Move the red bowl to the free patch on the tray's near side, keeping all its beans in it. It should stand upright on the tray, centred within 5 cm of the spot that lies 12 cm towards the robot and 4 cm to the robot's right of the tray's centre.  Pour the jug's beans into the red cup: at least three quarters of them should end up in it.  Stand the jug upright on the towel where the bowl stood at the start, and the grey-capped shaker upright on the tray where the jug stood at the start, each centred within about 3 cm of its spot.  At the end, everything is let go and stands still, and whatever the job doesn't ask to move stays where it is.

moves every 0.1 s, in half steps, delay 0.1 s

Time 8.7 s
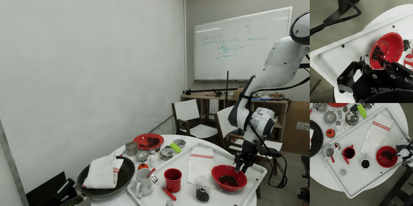C514 R603640422465593488411463471054e636478386

R442426483451518481529
R398450471437524473520
R367472471430528467511
R349492475425530464500
R346510480422530459500
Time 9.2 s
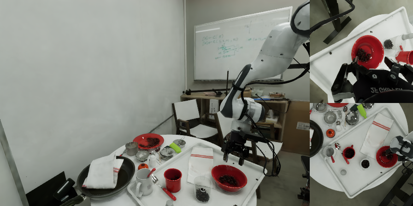C514 R583627416471587460406467497084e626477379

R349526485420528456500
R352538490420528456500
R374542498432522459500
R394542503443516464500
R431536511463508474500
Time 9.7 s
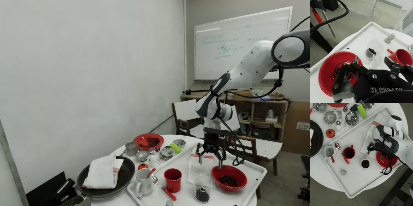C514 R555628410474567430404489525084e616496383

R462528511476502479500
R489520510488498484500
R502510507491498485500
R509504504493496488500
R512500503493496488500
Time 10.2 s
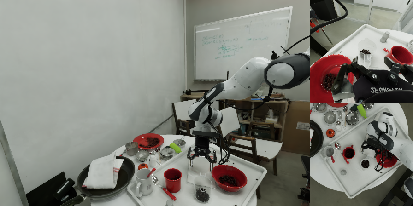C514 R548631412475562426404495528084e615511385

R515500500495496488500
R515502500495496488500
R513504499496496491500
R505502503498498493500
R501500504
